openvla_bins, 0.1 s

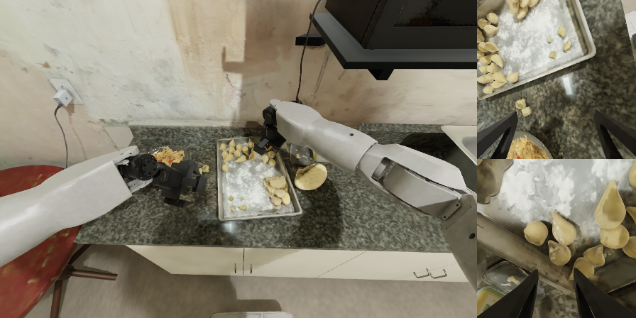R 150 -46 845, 11 57 82, -74 -51 45, 42. L -143 92 617, 41 37 83, -24 93 -29, 88. Base. Head 0 50. Camera 691, -1 -64 -77

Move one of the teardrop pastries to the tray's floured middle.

130 126 130 129 128 129 113 128 128 128 128 128 128 254 128 128 128 128 128
